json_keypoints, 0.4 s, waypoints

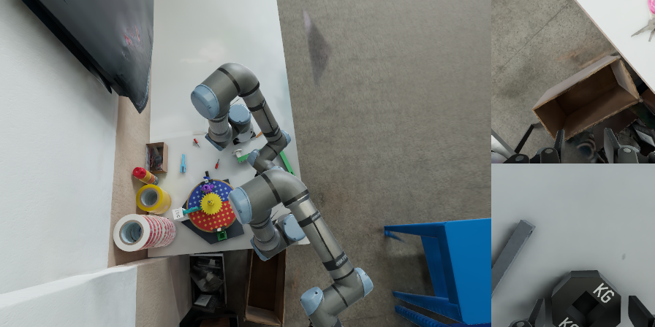R -8 76 18, 0 1 -100, -92 -40 -1, 80. L 99 637 271, 1 0 -100, 87 49 1, 41. Camera 219 244 1429, -11 -24 -96, -91 42 0
{"right": {"points": [-8.3, 74.4, 137.5, 38.1, 95.3, 17.9, -53.5, 55.9, 17.1]}, "left": {"points": [98.6, 637.1, 391.1, 125.8, 652.4, 271.3, 72.7, 622.4, 270.9]}}

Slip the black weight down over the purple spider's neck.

{"right": {"points": [-7.5, 74.3, 131.6, 39.1, 95.1, 12.0, -53.0, 55.9, 11.2]}, "left": {"points": [98.7, 637.1, 390.9, 125.9, 652.5, 271.1, 72.8, 622.4, 270.7]}}
